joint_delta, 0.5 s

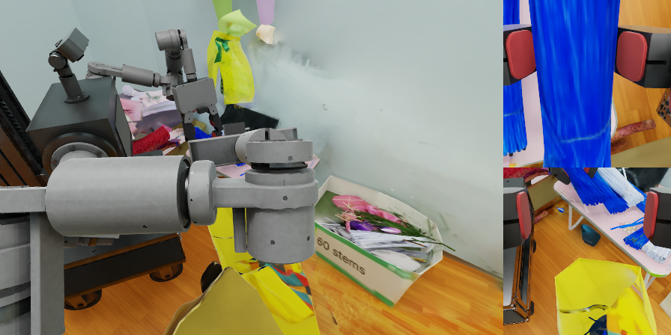R joints 60 40 101 57 8 100 -96, 364 -298 748, 10 83 -55, 99 -13 0, 106. L joints -159 -89 138 -105 -73 123 -17, 381 170 449, 4 -20 -98, -96 -28 2, 45. Camera 226 -847 1138, 27 72 -64, 94 -35 0

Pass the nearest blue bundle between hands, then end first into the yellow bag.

L611477478538467309706490
